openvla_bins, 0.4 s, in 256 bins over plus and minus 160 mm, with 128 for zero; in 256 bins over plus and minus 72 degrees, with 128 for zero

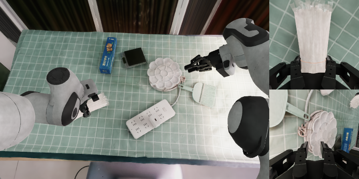R 271 -103 894, -73 27 63, -69 -30 -66, 28. L -229 88 855, 1 40 92, 46 81 -36, 45. Camera 860, -1 -40 -92

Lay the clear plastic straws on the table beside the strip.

113 134 145 128 128 128 85 128 131 135 128 128 128 14
